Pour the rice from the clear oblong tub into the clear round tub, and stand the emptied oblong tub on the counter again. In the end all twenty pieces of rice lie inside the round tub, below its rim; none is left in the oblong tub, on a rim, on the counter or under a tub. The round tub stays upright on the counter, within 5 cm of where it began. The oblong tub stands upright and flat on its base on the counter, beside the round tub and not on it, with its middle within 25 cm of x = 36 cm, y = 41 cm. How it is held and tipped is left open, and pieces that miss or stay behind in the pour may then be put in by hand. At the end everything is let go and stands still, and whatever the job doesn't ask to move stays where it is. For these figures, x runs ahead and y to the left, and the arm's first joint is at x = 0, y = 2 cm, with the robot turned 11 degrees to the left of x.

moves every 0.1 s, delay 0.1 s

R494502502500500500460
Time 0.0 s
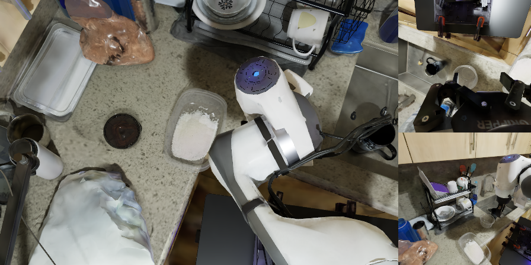C575 R548735306528596494404528504088e563630202

R488504505500501500460
R471510512500502500460
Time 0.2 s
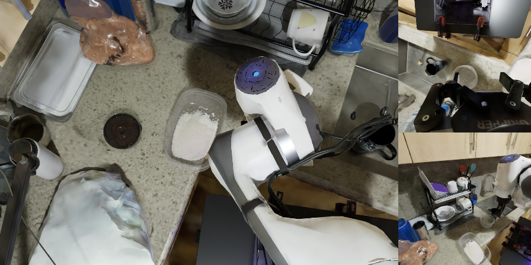C575 R548735306528596494404529504077e563630203

R455515519501503500466
R437522527501505501475
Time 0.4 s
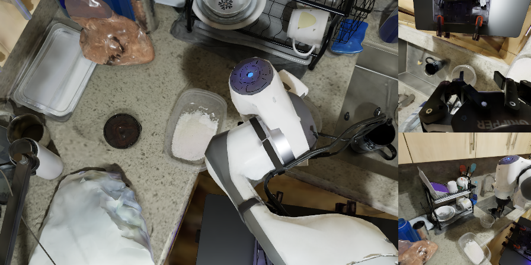C575 R543736308529596495404529505058e562629206

R426527533500506501485
R421532537499507501494
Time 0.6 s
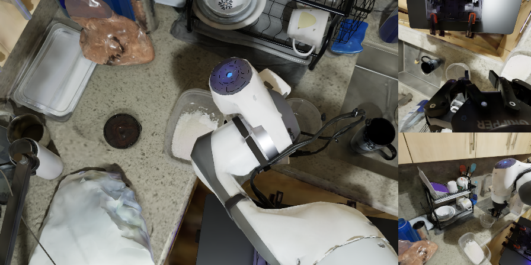C575 R533740311528596496404528507042e561627214

R421535540499507500500
R421539542498508501500
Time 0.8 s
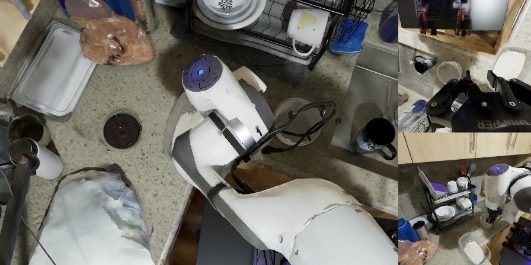C575 R522744315529596496405529510042e559626226

R420542542498508502500
R421547541498509502500
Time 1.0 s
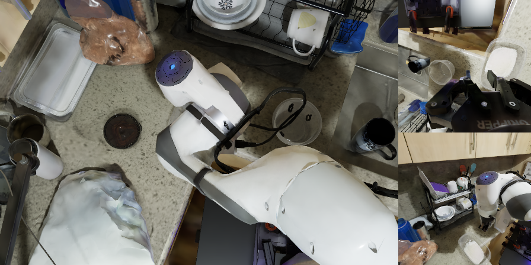C575 R511749319529596496405530513042e559628241

R422551540499510502500
R427554535499510501500
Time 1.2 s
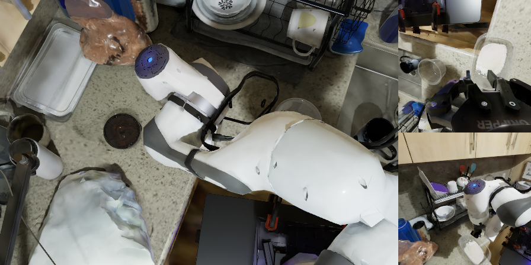C575 R501755325528596496405528516042e558632256

R433556531499510501500
R448552525499510499500
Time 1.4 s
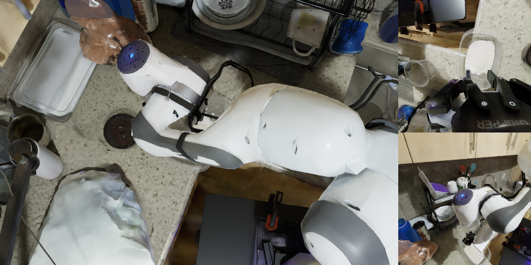C575 R490763328526596494406526520042e556638268

R460546522499509498500
R475534517500507498500
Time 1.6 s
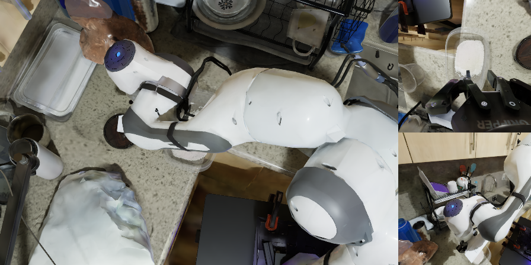C575 R484771331525597492406526524042e553644277

R484523514500505497500
R493511511501503497500
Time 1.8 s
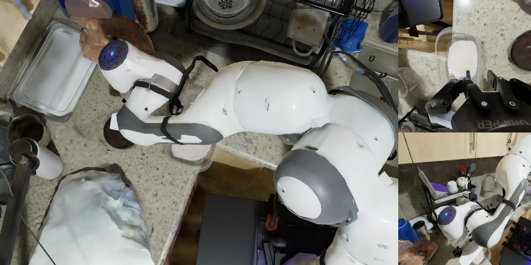C575 R480776332524597491407526527042e550649282

R497503509501502497500
R500499507501501497500
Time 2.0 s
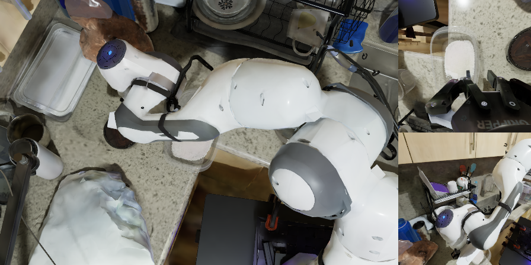C575 R479777333524597490407526527042e550650283

R502498505502501497500
R502499504502501497500
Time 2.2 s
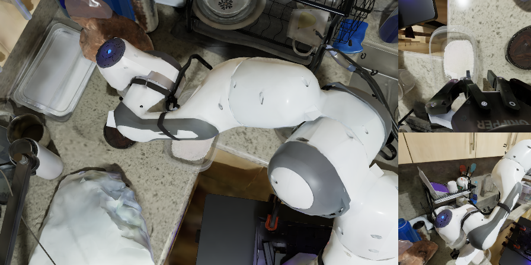C575 R479777333524597490407526528042e549651283

R503499503501501497500
R502499503
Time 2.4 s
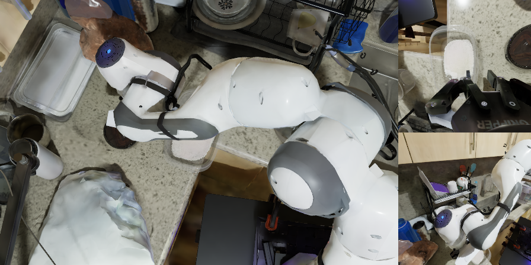C575 R479777334525596491408526528042e549651283

R501499503
R501500502
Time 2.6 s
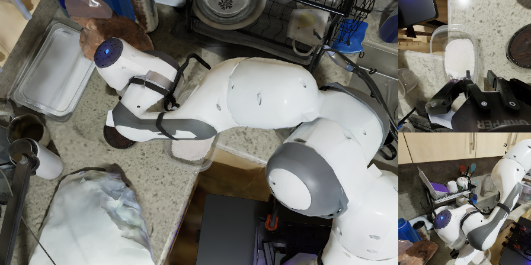C575 R480776334526596491408528529042e549651283

hold
hold
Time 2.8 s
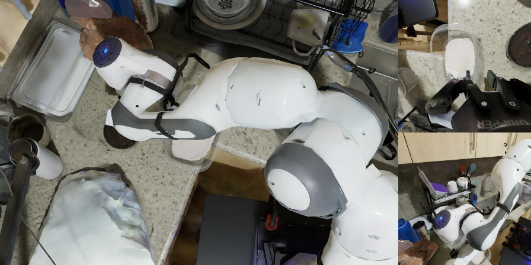C575 R480776334526596491408528529042e548651283

hold
hold
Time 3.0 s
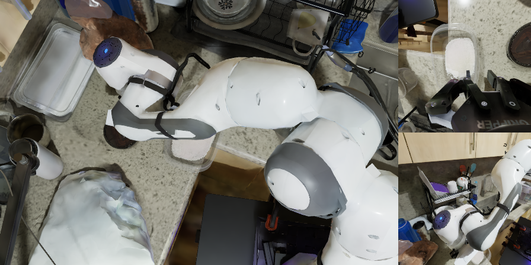C575 R480777334527596491408528529042e548651283

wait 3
R499507500
R499514501500499500500
R501528501500498500500
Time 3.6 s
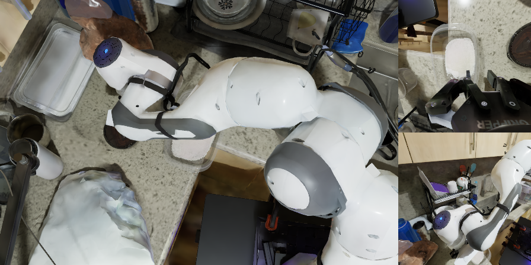C575 R480777334527596491408528529042e548652284

R502539501
R502543501
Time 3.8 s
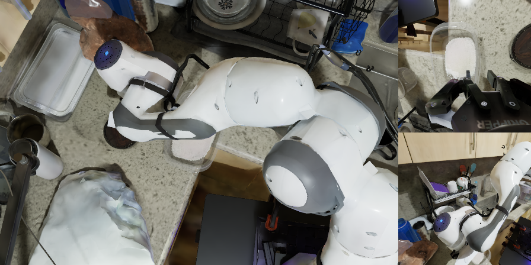C575 R481781334528596491408529527042e548653285

R503543500
R503536499
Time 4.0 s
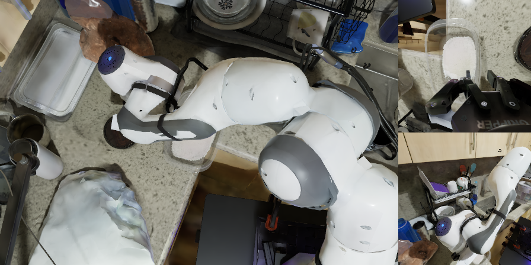C575 R482788334528595491408530527042e547656287

R503529499
R501520498
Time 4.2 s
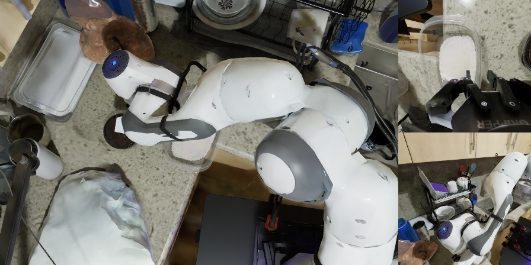C575 R483793334528595491408530527042e546658289

R500513498
R499507498502499502460
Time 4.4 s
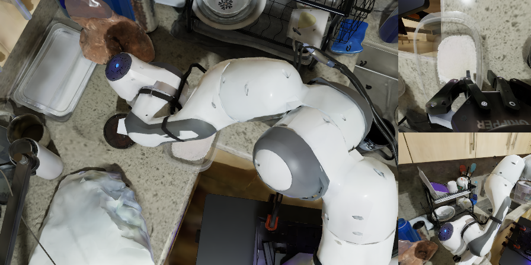C575 R484796334528595490408530527042e546660290

R498503499502499502460
R498501498502499502460
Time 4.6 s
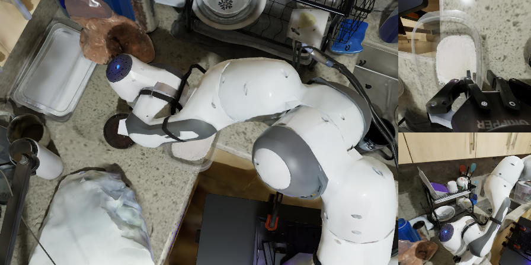C575 R483796334528596491408530527031e546660290

R499501498501499502470
R499501498501500502479
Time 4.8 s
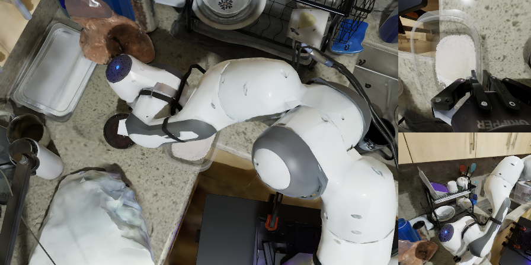C575 R483796334528596491408530527014e546660290

R499501498501500502487
R500501498501500502487
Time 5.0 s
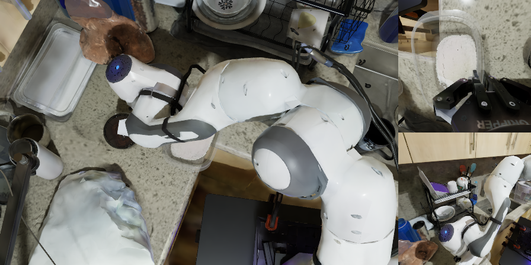C575 R483796334528596491408529527014e546660290

R500501497501500501487
R501501497
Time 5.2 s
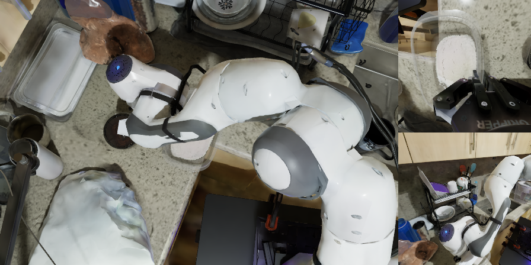C575 R483796334527596492408528527014e546660290

R501501497
R501501497
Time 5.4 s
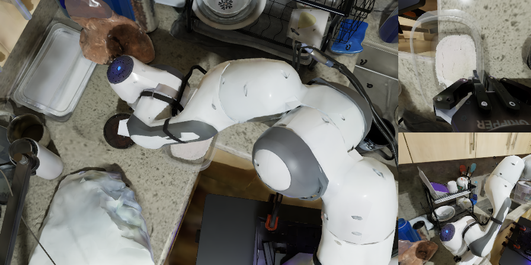C575 R483796334526596492408528527014e546659290

R501501497
R501501497
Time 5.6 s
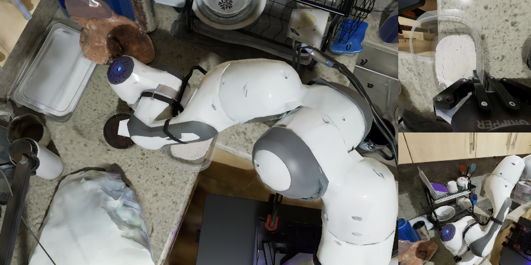C575 R483796334526596493408527527014e546659290

R501501498
R501501498
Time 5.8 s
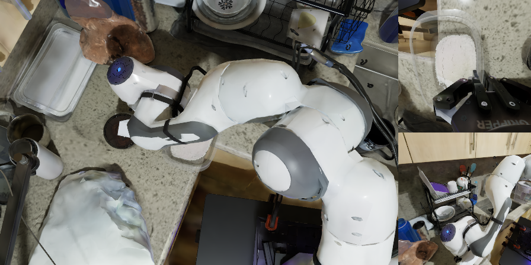C575 R483796334526596493408527527014e546659289

R501501499
R501501499
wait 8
R501497499
R501493499
R502480499
R502468499
R507447499499502500490
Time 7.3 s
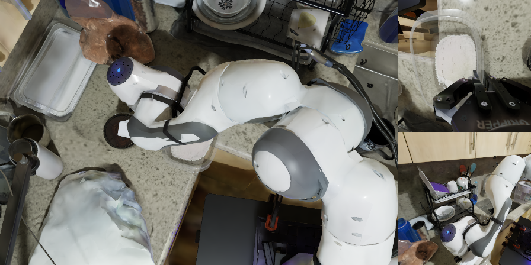C575 R483796334527596492408529527014e546658289

R511426500500503501490
R528418503499510503490
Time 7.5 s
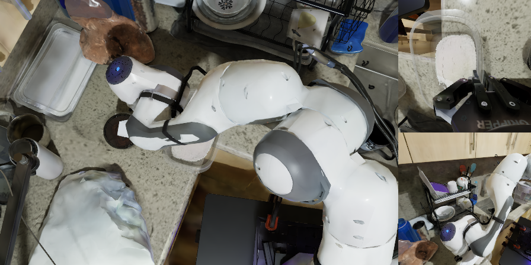C575 R484790333528596491409529529014e547655287

R545418504498515505490
R560426501496517513490
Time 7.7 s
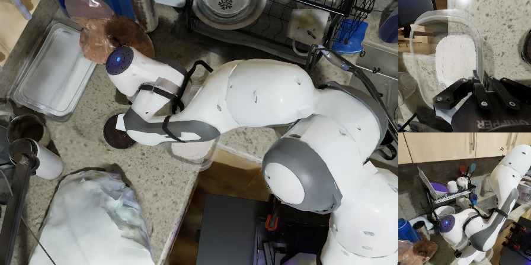C575 R488780334526596489411528536014e551649282

R567434498494516520490
R571445493495513524490
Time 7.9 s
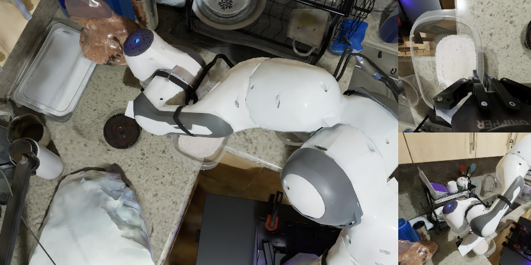C575 R496771334517597482413523543014e558642276

R573453490497511524490
R566467487500507519490
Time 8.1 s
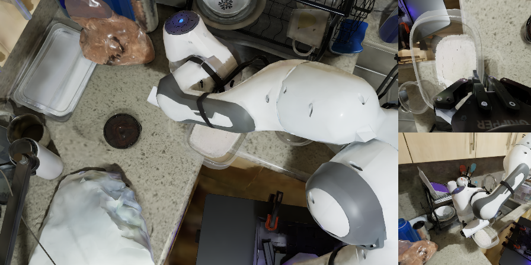C575 R507765333503597476414515549014e564636267

R556478485502504514490
R538486488504501509490
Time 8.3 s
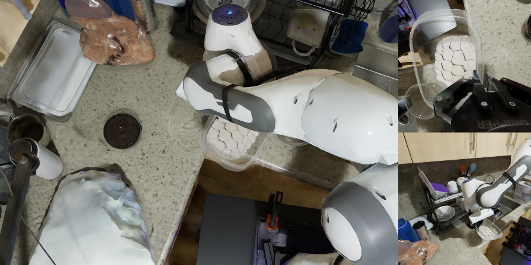C575 R518763331494596474416509553014e566632260

R523490491505499505490
R510490498505498503490
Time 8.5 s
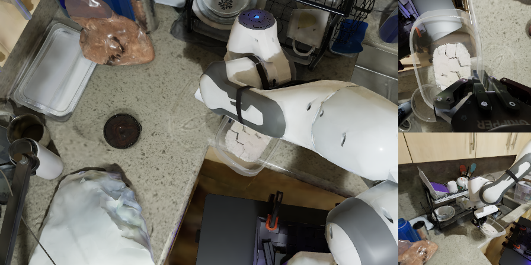C575 R523763328491596474416507554014e566630255

R502489503505498502490
R499488506504498502490
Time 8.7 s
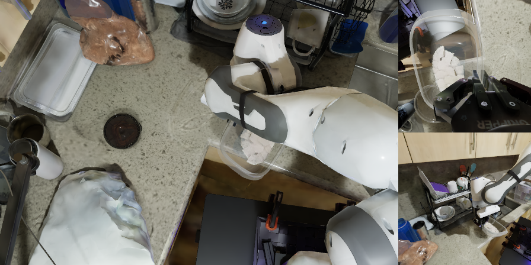C575 R524764327491596475416507554014e566629253

R497487508504498503490
R496488508504498503490
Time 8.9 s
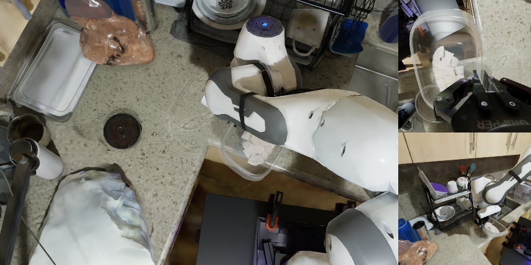C575 R524763326492596475416507554014e566629253

R496488509504498503490
R498489507503498502490
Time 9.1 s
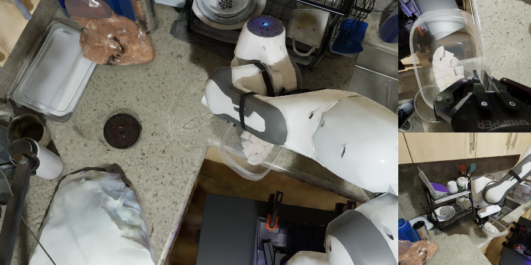C575 R524762327490597476416505554014e565629252

R499492505
R499495502
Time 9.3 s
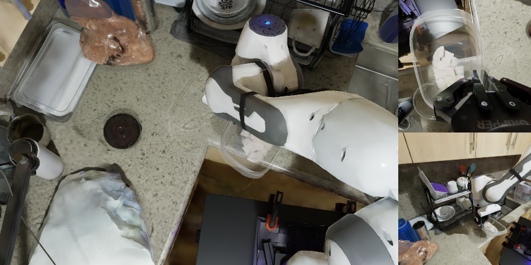C575 R524761329490597478415503553014e565629251

R499498501
hold
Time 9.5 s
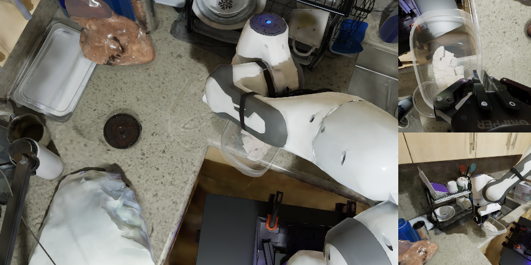C575 R524760329490597479415502552014e565628250

hold
hold
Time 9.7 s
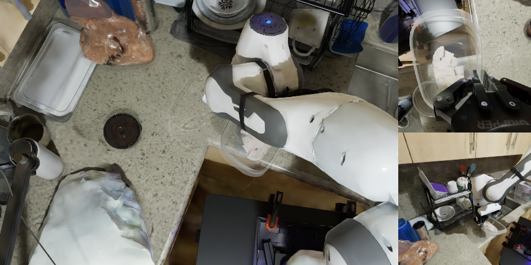C575 R524760329490597479415503552014e565628250

hold
hold
R499501499
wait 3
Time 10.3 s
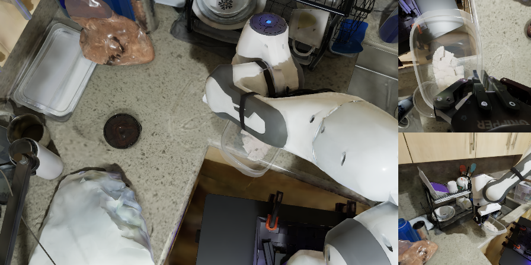C575 R524760329490597478415503552014e565628250

hold
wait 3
R499499502
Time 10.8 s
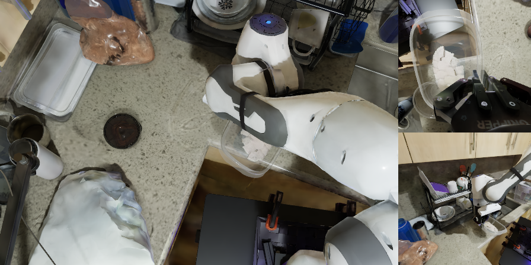C575 R524760328490597478415503552014e565629251

R500497503500501502490
R501496504499502504490
R504491509498505510490
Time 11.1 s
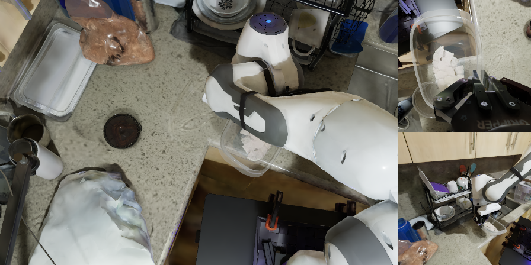C575 R523760329488597478415502553014e565629251

R508486514498508514490
R514482521498512519490
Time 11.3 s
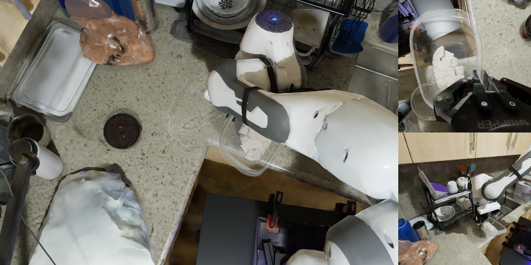C575 R523759330481595477417497556014e566629251

R518479526499514521490
R522478527500516523490
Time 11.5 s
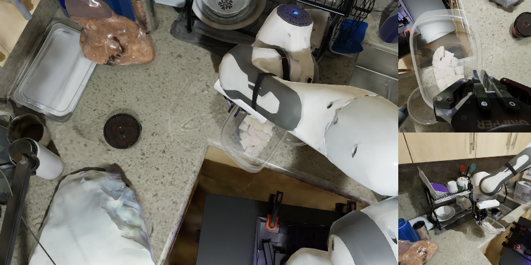C575 R525756334469592477422489562014e567629251

R523479526500517523490
R526481524501517523490
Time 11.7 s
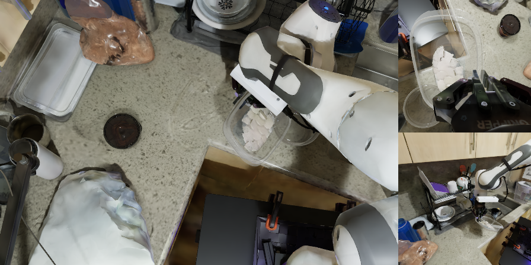C575 R528753338456588481430480568014e569629252

R527482521502517523490
R530484518503516524490
